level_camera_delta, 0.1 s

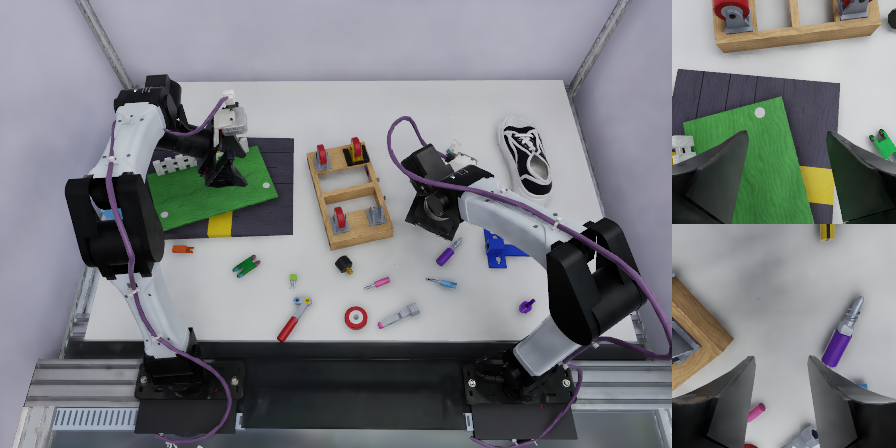R 172 873 477, 11 89 44, 90 9 -42, 45. L -203 794 572, 82 57 11, 13 1 -99, 66. Camera 955, -2 88 48, 100 2 0

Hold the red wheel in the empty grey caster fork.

R517513476480514507501 L500500500500500500499
